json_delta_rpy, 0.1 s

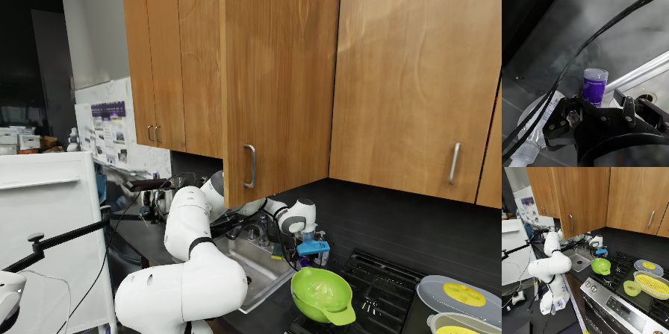R 632 337 25, 11 10 -99, -93 35 -6, 76. Camera -97 -447 722, 48 85 -20, 87 -49 0

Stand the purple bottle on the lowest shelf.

{"arm": {"position": {"x": 0.4, "y": 0.4, "z": -1.0}}}
